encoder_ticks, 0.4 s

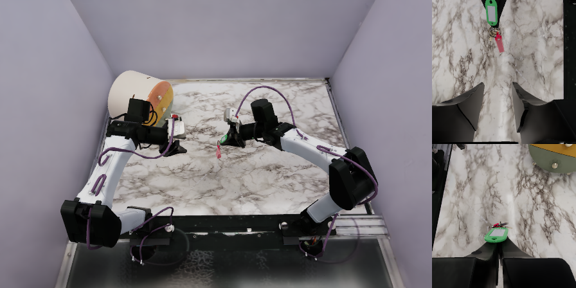R joints 32 90 60 -5 -50 -28, 277 10 186, 4 93 -37, 100 -4 0, 2. L joints -9 70 64 -55 56 65, 243 151 235, 15 -85 -50, -99 -10 -14, 46. Camera -173 44 954, 50 -1 -87, -2 -100 0
2416,3069,2726,1996,1481,1726,2,1942,2850,2782,1423,2682,2789,46

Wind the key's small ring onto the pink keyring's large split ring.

2521,3180,2934,1726,1673,1682,0,2031,2806,2747,1237,2697,2886,46
